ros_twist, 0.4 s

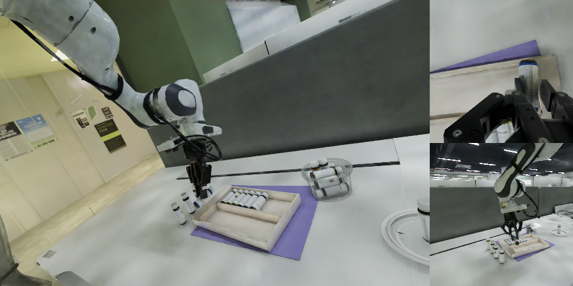R 555 104 97, -38 1 -92, 36 92 -13, 22. Camera 160 -340 374, 75 61 -24, 51 -78 -38

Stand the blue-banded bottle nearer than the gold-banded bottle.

twist: {linear: {x: -0.049, y: 0.101, z: 0.022}, angular: {x: -0.88, y: -0.72, z: -0.68}}
gripper: {position: 0.000}
